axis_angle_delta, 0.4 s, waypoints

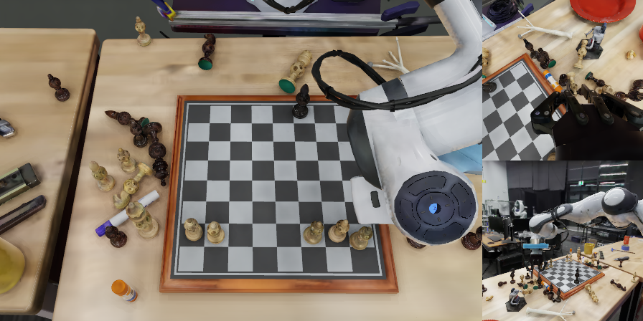R 572 184 49, -47 33 -82, 63 78 -4, 31. Camera 862 -104 693, -45 0 -89, 0 100 -1

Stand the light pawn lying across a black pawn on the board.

position: -0.7 0.6 -2.4; rotation: -0.47 -0.63 -0.62 1.2; gripper: 3.1
